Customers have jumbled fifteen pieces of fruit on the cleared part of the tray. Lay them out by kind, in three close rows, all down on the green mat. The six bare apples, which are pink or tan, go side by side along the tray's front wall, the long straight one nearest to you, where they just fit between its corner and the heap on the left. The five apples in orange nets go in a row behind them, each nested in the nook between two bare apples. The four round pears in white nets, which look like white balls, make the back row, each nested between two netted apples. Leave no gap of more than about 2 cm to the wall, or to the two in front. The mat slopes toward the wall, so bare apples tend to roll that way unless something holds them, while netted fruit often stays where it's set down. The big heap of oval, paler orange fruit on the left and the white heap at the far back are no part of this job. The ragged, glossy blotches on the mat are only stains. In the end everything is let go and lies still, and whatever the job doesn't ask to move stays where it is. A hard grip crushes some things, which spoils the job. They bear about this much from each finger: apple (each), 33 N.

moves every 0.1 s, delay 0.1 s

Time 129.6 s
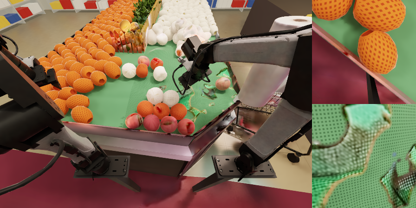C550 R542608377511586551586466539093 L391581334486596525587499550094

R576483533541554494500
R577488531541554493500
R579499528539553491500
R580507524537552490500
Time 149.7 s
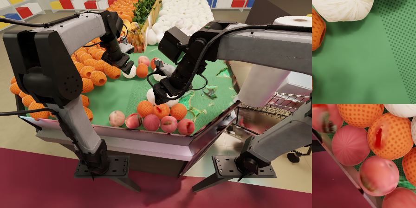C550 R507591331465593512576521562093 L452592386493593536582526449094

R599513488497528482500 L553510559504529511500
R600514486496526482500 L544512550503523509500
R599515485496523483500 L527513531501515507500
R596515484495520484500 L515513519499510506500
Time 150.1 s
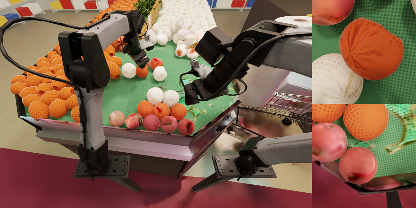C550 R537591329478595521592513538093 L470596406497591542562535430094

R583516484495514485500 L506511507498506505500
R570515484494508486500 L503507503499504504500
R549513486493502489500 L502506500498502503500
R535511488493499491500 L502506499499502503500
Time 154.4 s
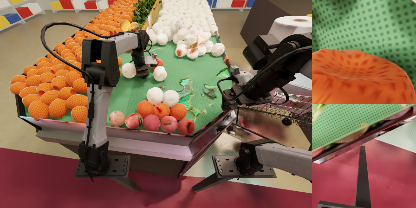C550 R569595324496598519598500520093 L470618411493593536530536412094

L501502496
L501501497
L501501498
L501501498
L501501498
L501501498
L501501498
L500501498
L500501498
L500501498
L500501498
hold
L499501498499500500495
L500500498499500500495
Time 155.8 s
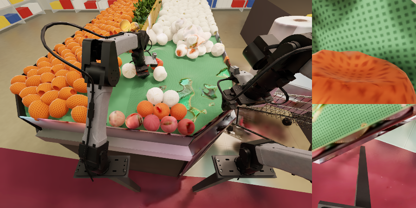C550 R569595324496598519598500520093 L470618412494593536530536412094

L500501498499500500492
L500501497498500500492
L499501497498500500492
L499502495497500500492
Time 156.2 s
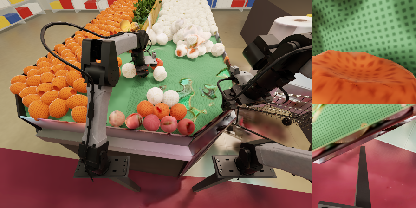C550 R569595324496598519598500520093 L470618413494593537531537412084

L499502495497501500492
L500502494497501501492
L500502494497501501495
L499502494497500500495
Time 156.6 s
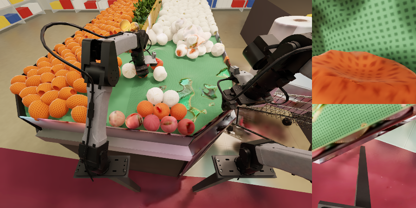C550 R569595324496598519598500520093 L470618413494593537531537412081

L499489494499500500506
L499476493501500500500
L498456490502500499500
L497437489505500499500
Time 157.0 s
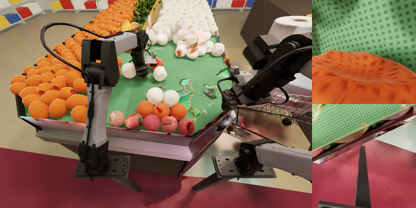C550 R569595324496598519598500520093 L470618411495594534531534411081

L493422476504496496500
L491407471506492493500
L489405460507486488500
L486409449506481484500
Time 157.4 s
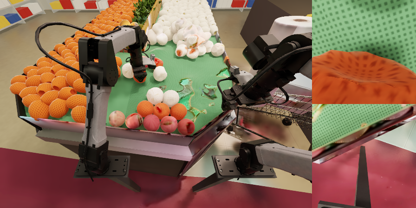C550 R569595324496598519598500520093 L468613395495599513533514406081

L484430439503477482500
L481456433497475481500
L483481437495476483500
L488494443495477484500
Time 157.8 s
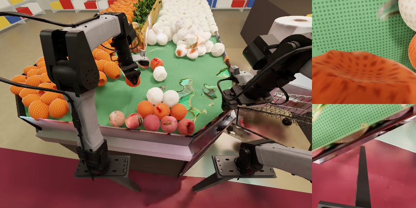C550 R569595324496598519598500520093 L463601369508600496552492415081

L493499458501482486500
L496500472506485489500
L499499494512490492500
L501499512516493494500
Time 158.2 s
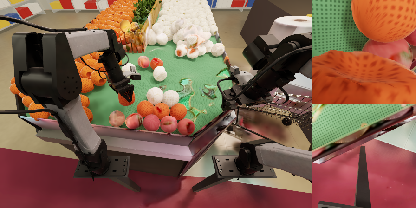C550 R569595324496598519598500520093 L459607345519595475565469431081

L502494525520496495500
L502490529521497497500
L501486529521498497500
L501485528521498498500
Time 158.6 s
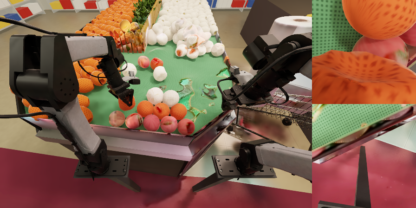C550 R569595324496598519598500520093 L459610343522594474566466433081

L500484527520498498500
L500485526520498498500
L500485524518498499500
L500489521515499499500
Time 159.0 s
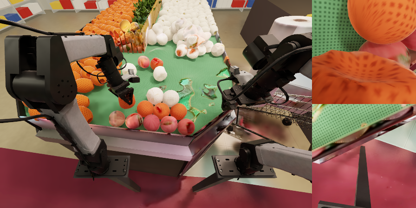C550 R569595324496598519598500520093 L459608345523595480567470432081

L501494517511499499500
L500499514508500500500
L500500511505500500500
L500500506503500500500
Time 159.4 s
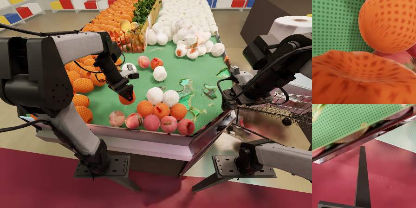C550 R569595324496598519598500520093 L460606348525596490567475430081

L499500503
hold
hold
hold
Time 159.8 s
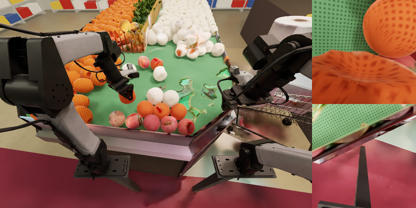C550 R569595324496598519598500520093 L460606350525596492567476430081

hold
L498509499
L497518498
L496530497
L496537499
L497536503
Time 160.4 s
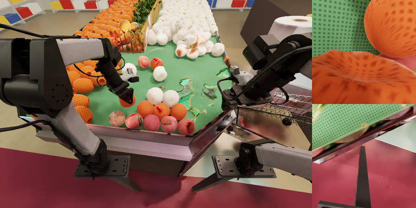C550 R569595324496598519598500520093 L459612348525596490568475431081

L499533507503501501500
L500528508503501501500
L500527508
L499525505
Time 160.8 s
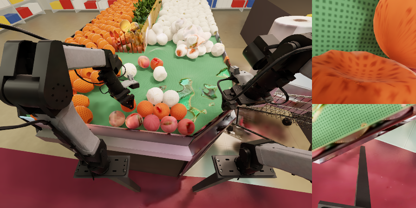C550 R569595324496598519598500520093 L458620348525596493568477431081

L499523503
L499521502
L498519501498501501500
L498517500497501502500
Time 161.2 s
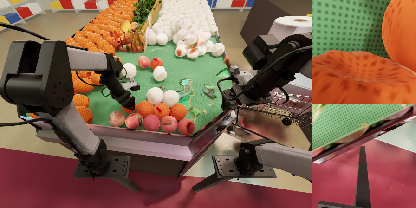C550 R569595324496598519598500520093 L459624349526596494568478430081

L498515499497501502500
L498513499497502502514
L498513498497502502509
L498513498497502502505
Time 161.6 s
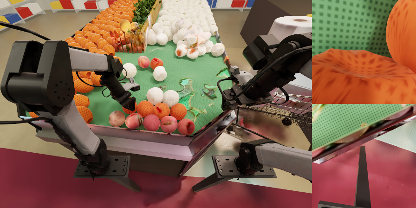C550 R569595324496598519598500520093 L459625349526596495568478430088

L498513497496501502500
L498512497496501502500
L498509497497501502500
L498505498
